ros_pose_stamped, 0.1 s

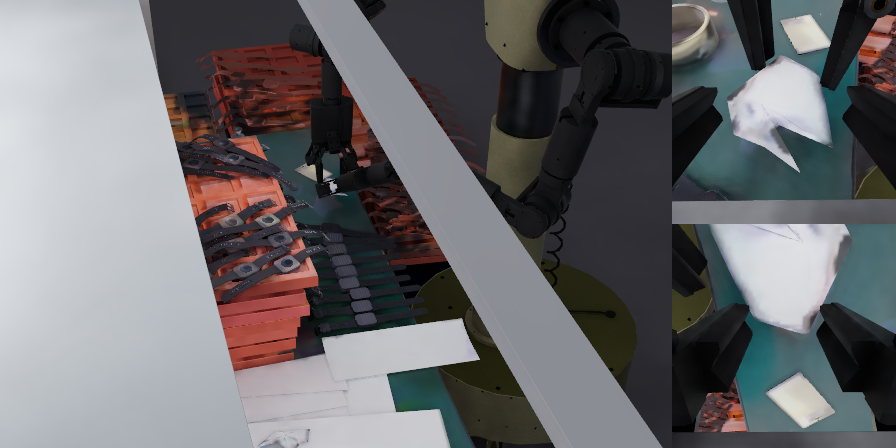R 491 -98 70, 0 0 -100, 100 -6 0, 43. L 490 -57 71, 23 -78 -59, -96 -28 -1, 75. Base. Camera 929 1878 1364, -18 -80 -58, -98 22 0
right_pose: {position: {x: 0.4913, y: -0.0982, z: 0.0696}, orientation: {x: 0.727, y: 0.686, z: 0.002, w: 0.002}}
right_gripper: {position: 0.0433}
left_pose: {position: {x: 0.4898, y: -0.0566, z: 0.0707}, orientation: {x: 0.712, y: -0.535, z: 0.365, w: 0.270}}
left_gripper: {position: 0.0755}
base: {forward: 0.0000, left: 0.0000, turn_left: 0.000}

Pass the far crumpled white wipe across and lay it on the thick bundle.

right_pose: {position: {x: 0.4913, y: -0.0982, z: 0.0696}, orientation: {x: 0.728, y: 0.686, z: 0.002, w: 0.002}}
right_gripper: {position: 0.0416}
left_pose: {position: {x: 0.4898, y: -0.0556, z: 0.0692}, orientation: {x: 0.713, y: -0.534, z: 0.364, w: 0.271}}
left_gripper: {position: 0.0706}
